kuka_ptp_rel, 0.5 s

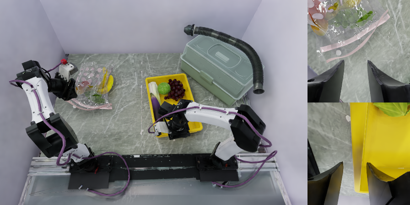R joints 56 86 54 -60 0 -44, 137 -148 59, -2 -3 -100, 99 16 -3, 40. L joints 30 83 80 -70 38 62, 289 381 207, 51 -41 -76, -62 -79 1, 39. Camera -206 22 942, 51 -2 -86, -2 -100 1

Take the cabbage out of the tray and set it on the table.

R: PTP_REL {A1 -0.01, A2 0.19, A3 -0.10, A4 0.26, A5 0.21, A6 -0.06}
R: GRIP(0.0)
L: GRIP(40.0)
